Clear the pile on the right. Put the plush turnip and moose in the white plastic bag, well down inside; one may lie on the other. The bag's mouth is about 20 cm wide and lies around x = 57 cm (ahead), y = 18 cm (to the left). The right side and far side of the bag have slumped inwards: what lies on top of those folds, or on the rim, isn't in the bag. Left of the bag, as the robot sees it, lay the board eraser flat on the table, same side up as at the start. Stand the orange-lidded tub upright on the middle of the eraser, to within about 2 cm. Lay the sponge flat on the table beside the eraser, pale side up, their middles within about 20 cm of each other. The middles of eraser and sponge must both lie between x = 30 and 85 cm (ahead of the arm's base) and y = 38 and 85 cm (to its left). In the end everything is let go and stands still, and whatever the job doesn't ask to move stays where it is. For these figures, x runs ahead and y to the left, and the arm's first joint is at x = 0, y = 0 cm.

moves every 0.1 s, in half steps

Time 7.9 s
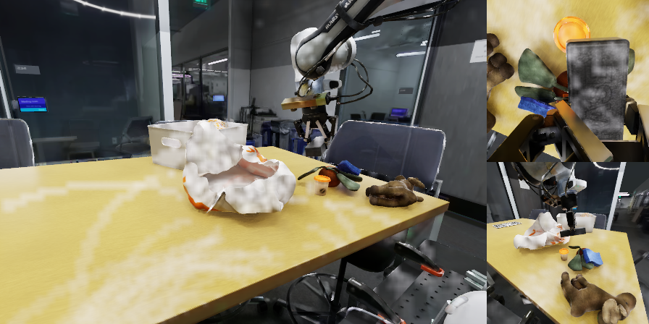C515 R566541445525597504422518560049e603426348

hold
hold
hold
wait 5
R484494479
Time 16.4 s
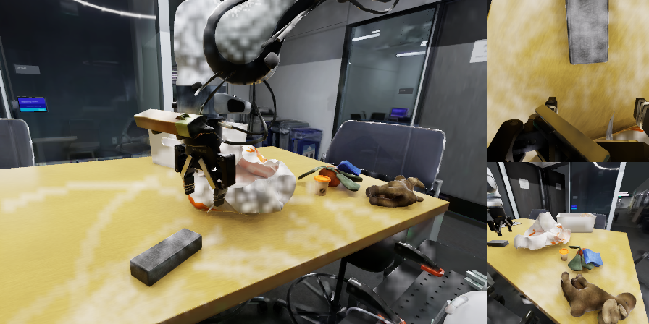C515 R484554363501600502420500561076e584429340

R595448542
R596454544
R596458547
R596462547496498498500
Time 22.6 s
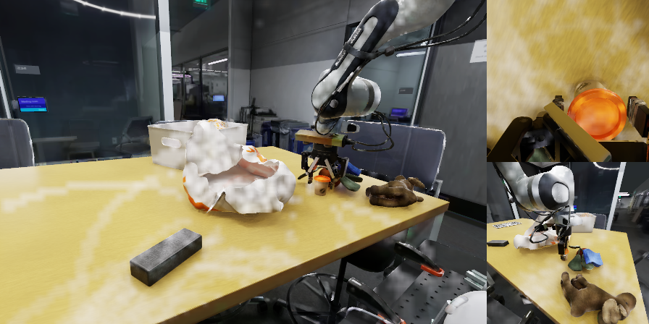C515 R566570431500600499422501562060e603427351

R502496496502504499460
R504498495500504500460
R503498494500502500460
R503498494500502500460
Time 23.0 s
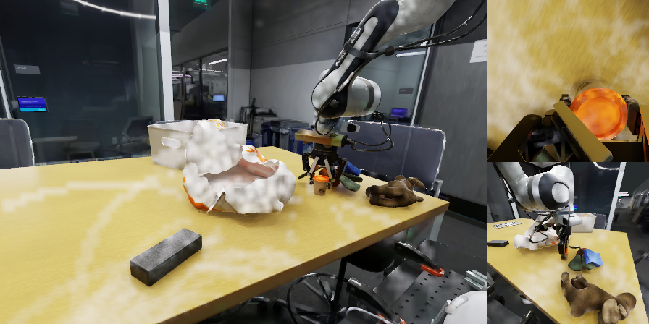C515 R566570431500600500422500563052e603427351

R503498494500502500460
R503498494
R502498496
hold
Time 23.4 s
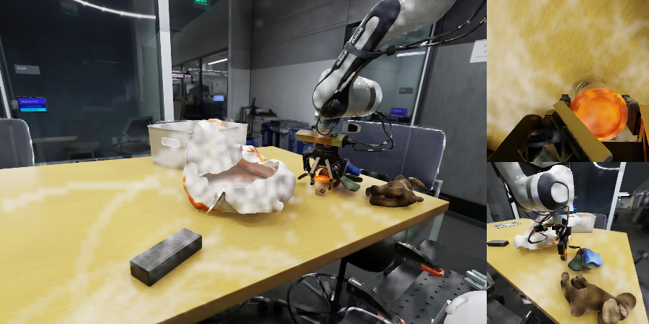C515 R567570430500600500423500563052e603427350

hold
R498482501
R498466501
R498432501
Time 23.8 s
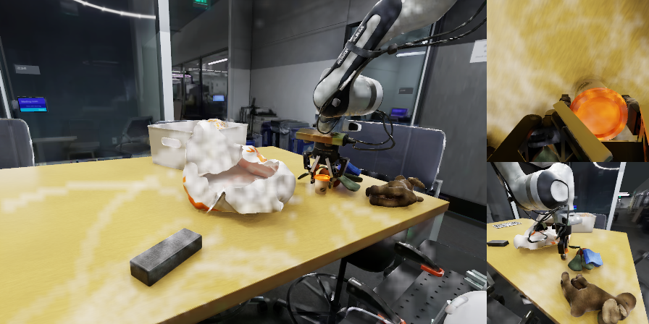C515 R567568431500600501423500564052e604426349

R499404498
R500378496
R498362497
R497396495
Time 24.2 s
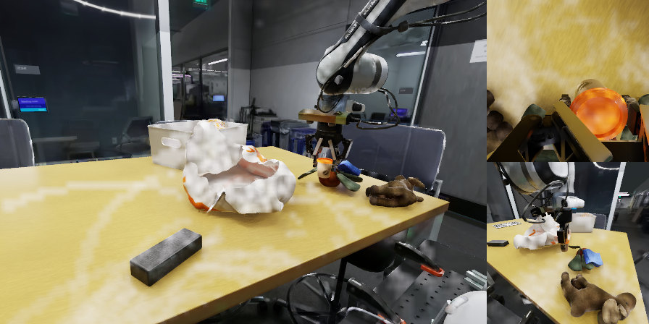C515 R567553431500600501423499564052e608423340

R495436496
R494474494
R494496497
R494504497495498499490
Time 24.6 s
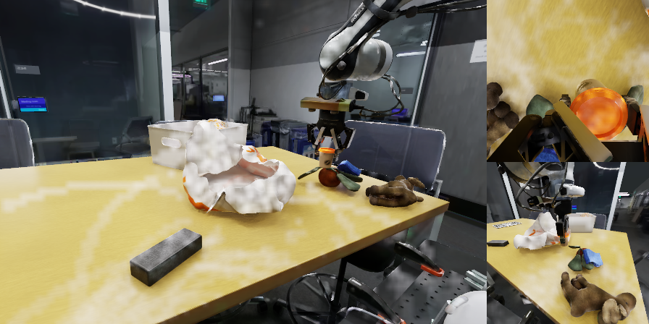C515 R567547430500600502423499564052e610422335

R493504499
R494502501
R493502504
R495500507
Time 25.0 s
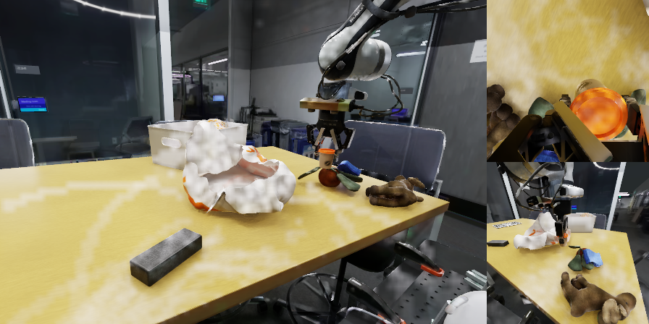C515 R567547429501600501423500563052e610422335

R495500507
R497500506
hold
hold
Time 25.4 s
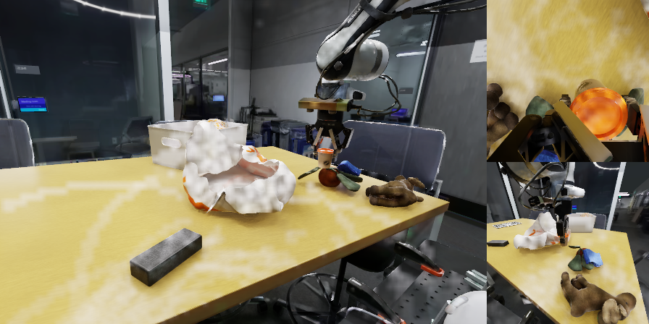C515 R567547431501600500423501563052e609423336

hold
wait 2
R479492480
R459484461
R442476446
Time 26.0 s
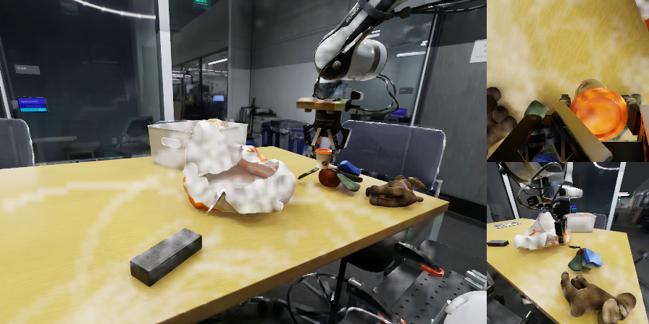C515 R564547429501600499422501562052e609422336

R433468435
R433464430
R436462428
R441466428
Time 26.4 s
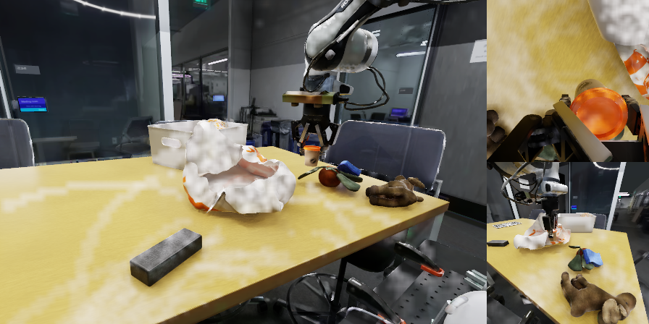C515 R552543420501600499421501561052e609422332

R445470428503506501490
R445474428503506501490
R445478428503506501490
R445480428502506499490
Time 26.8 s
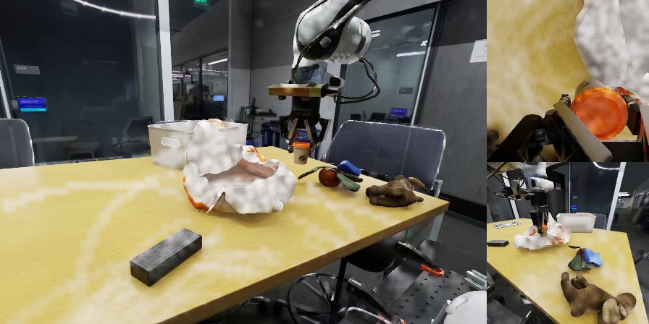C515 R542539411500600499421501561052e609422328

R445482428502506499490
R443482429502506499490
R443482431503506501490
R441484432503506501490
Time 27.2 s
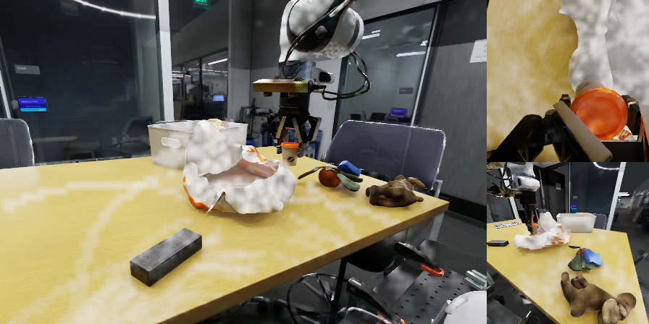C515 R532538401500600498421501561052e609421326

R440484435503506501490
R440486435502506499490
R438488436502506499490
R437490437502506499490
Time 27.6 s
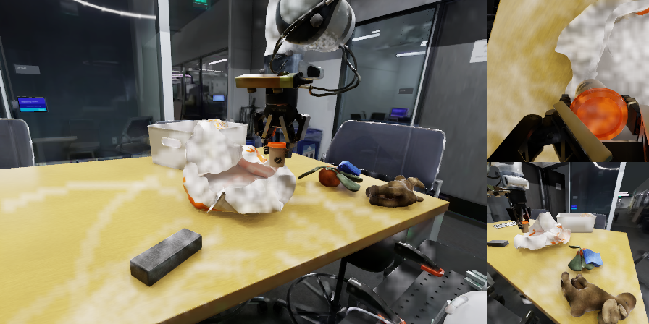C515 R522536391500600499421501561052e608421325

R435494438502506499490
R431500440502508499490
R430504441500508500490
R430508441500506500490
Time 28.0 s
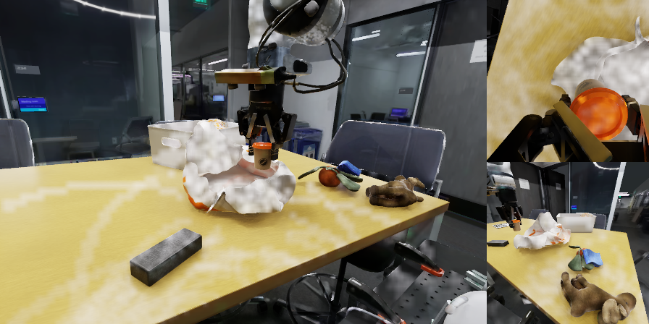C515 R512535381500600499421501561052e606422325

R428512442499506498490
R428516442499506498490
R427518445500506500490
R428520447
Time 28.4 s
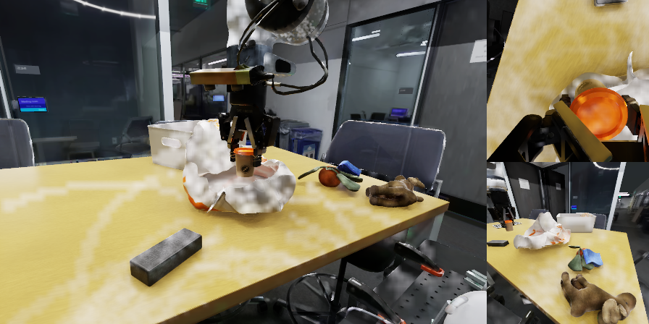C515 R502537371500600498421502562052e601422327

R427522449502506499490
R426526450503504498490
R425530453504504500490
R425536453504504500490
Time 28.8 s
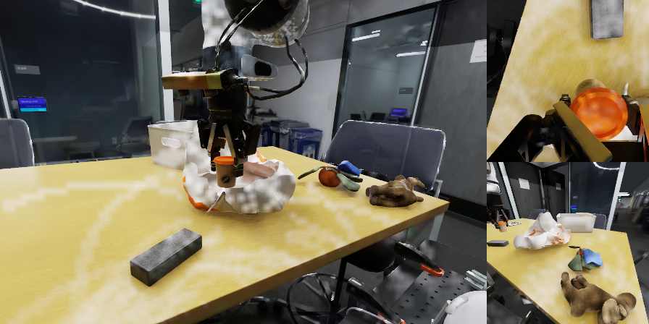C515 R493540362501600497421503562052e595424330

R423538454505504501490
R421540455505504501490
R419542454504504502490
R418542453504504502490
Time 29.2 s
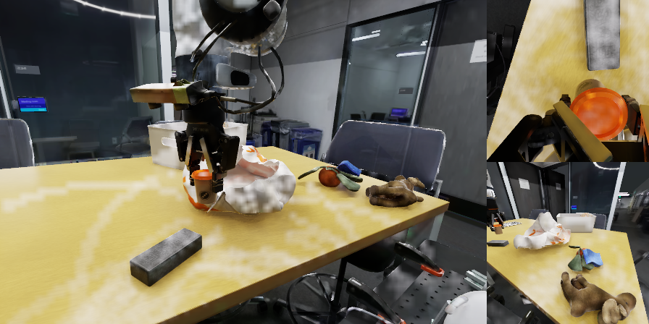C515 R484545354503600497421504562052e588427335

R418544453503506505490
R421548455503506505490
R430548462503504505490
R442542471503504505490
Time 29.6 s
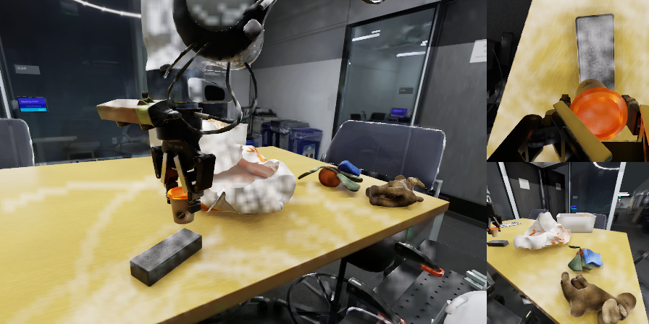C515 R475551346503600497422504562052e580431338

R456542484503504505490
R467540494505504504490
R474536499505504504490
R478532501505504504490
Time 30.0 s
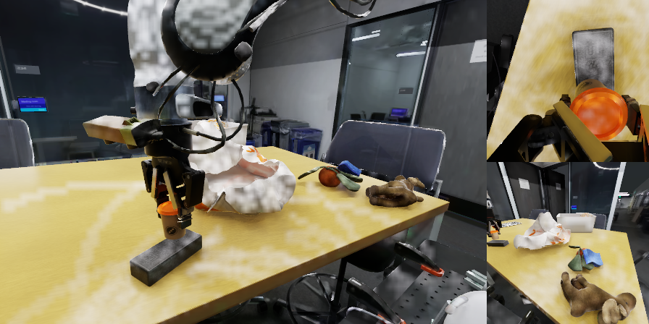C515 R472557344504600497422505562052e575434340

R480526502504504507490
R483522503504504507490
R484520504504504507490
R486522503506504506490
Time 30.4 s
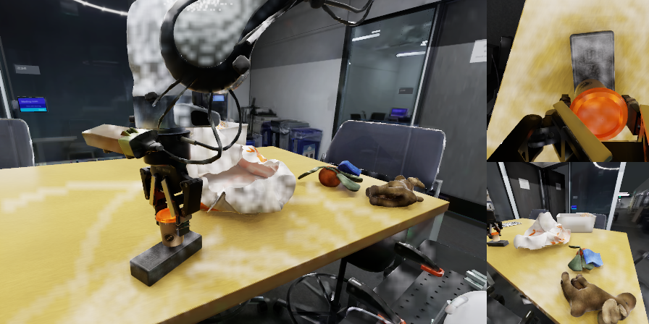C515 R471560344503600496422505562052e573435341

R488522502506504506490
R488516502506502506490
R488510502506502506490
R489506504506504506490
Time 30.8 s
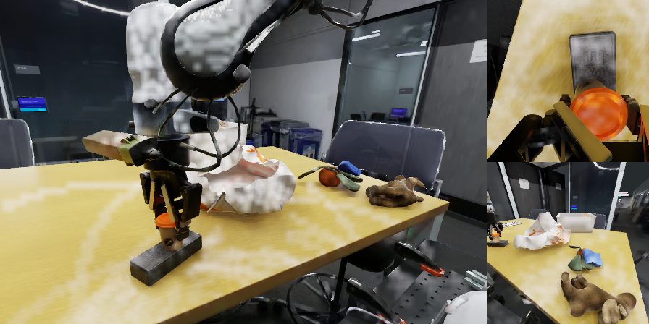C515 R471562344503600497422505562052e572436342

R490504503506504506490
R490504503503504505490
R490504503503502505490
R492504502503502505490
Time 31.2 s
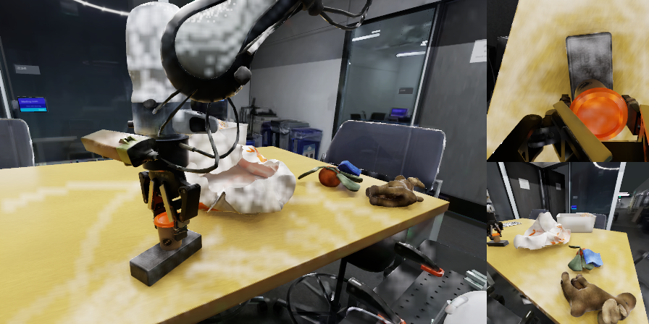C515 R470562345502600498422503563052e572436342

R496504500
hold
R503504498
R503502498
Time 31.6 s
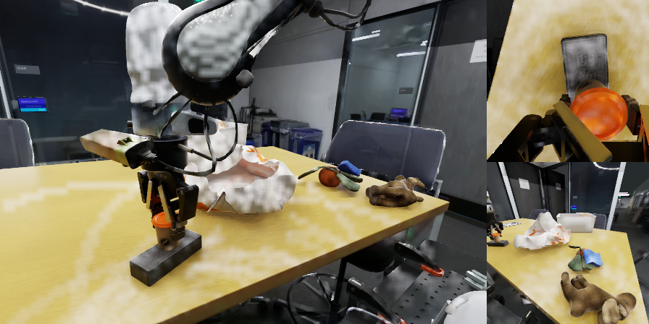C515 R469562345501600499423501563052e572436342

R503502498
R503502498
R504502500
R504502500
R504502500
R504502500
R504500500500500500525
R504500500499500498525
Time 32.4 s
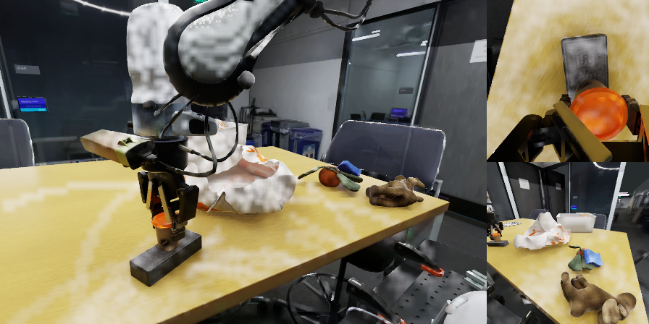C515 R470562345501600499423501563054e572436342

R504498500499500498525
R500496500500500500518
R499454507500500500510
R503416514
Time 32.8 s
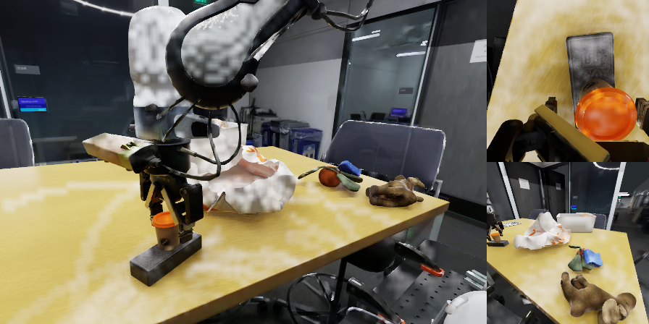C515 R471562344501600499423501563076e573435341

R524408530500500504500
R546412545499496505500
R569434557499494505500
R583452561499492505500
